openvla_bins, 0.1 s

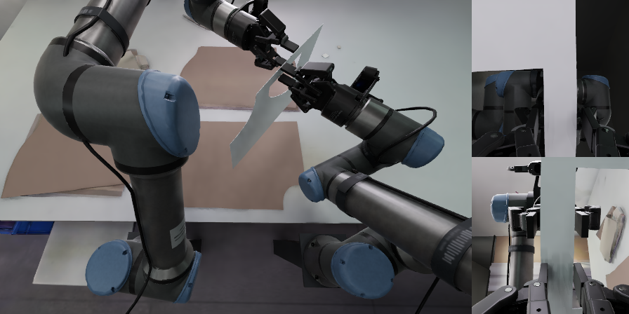R 114 -190 451, -78 -58 24, 1 37 93, 26. L 128 -236 466, 77 59 -24, -1 -36 -93, 45. Camera 746, -1 -37 -93

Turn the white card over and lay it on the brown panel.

128 128 128 128 128 128 0 128 128 128 128 128 129 12
